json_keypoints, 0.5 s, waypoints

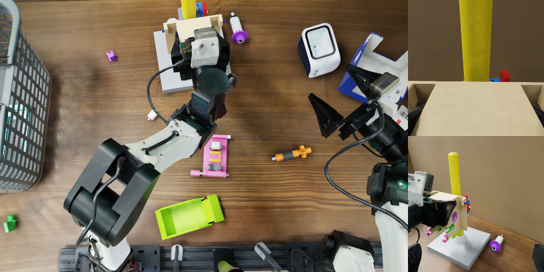R 317 -207 311, 80 60 -3, 60 -80 0, 95. L 480 53 236, 99 17 -3, 17 -99 -2, 76. Camera 44 41 903, 29 0 -96, -2 -100 0
{"right": {"points": [220.9, -278.4, 313.9, 282.8, -160.7, 311.2, 351.2, -252.5, 310.6]}, "left": {"points": [361.8, 32.5, 239.3, 488.1, 5.4, 234.5, 472.0, 100.0, 236.7]}}

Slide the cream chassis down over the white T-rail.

{"right": {"points": [220.9, -278.4, 313.9, 282.6, -160.6, 311.2, 351.3, -252.4, 310.5]}, "left": {"points": [362.6, 34.8, 241.8, 485.5, 27.2, 237.1, 476.3, 81.9, 237.3]}}
